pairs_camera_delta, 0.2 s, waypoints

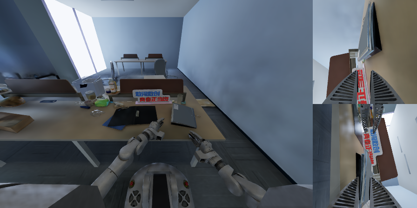R 276 238 700, -33 -44 84, 10 -90 -43, 25. L 55 149 773, 51 -27 82, -14 91 39, 32. Base. Camera 636, 0 -84 -55

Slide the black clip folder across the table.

R: position x=-15 y=+8 z=-10 rotation rx=+0.9 ry=+0.8 rz=-0.5 grip=+5 | L: position x=-27 y=-6 z=-4 rotation rx=-4.4 ry=+0.0 rz=-4.7 grip=+1 | base forward=+0 left=+0 turn_left=+0.0
